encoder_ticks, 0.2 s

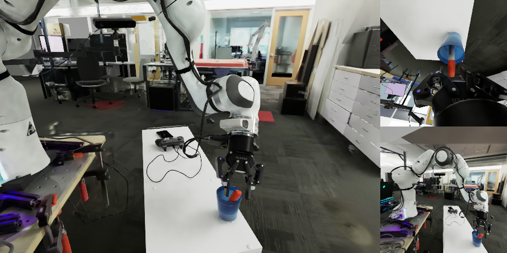R joints -1 50 3 -96 -44 122 125, 584 -98 106, -21 -56 -80, 98 -9 -20, 56. Camera 400 -545 485, 11 93 -36, 99 -12 0
2039,2620,2084,954,1548,3436,3472,56

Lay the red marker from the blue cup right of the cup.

2038,2614,2084,948,1548,3438,3472,56
